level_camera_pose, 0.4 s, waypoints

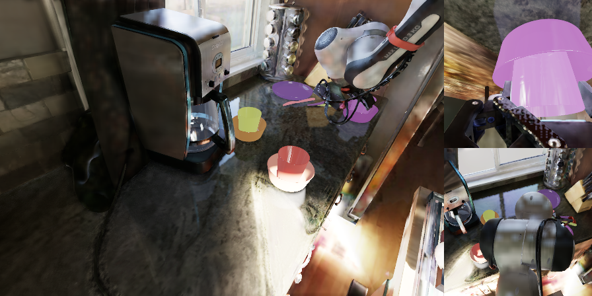R 533 375 784, 69 68 24, -28 -5 96, 74. Camera 442, 1 61 79, 100 -2 0
R633594446569568524472495596074

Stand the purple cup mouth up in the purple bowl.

R634594447570567524472495596088
